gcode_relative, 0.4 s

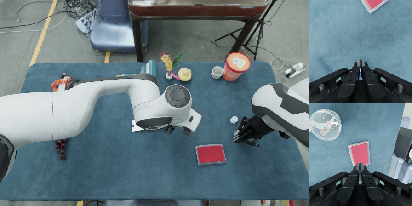R 390 -363 160, -22 34 -91, -96 8 26, 1. L 475 -122 104, 7 -8 -99, -86 50 -10, 1. Camera 239 -27 856, 41 -1 -91, -2 -100 0

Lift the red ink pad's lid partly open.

T1 G91 G1 X-52.3 Y25.8 Z-4.1 A-1.8 B10.5 C-38.1 S0.3
T2 G91 G1 X-12.8 Y-62.3 Z-2.6 A-3.6 B-3.1 C-21.9 S0.0
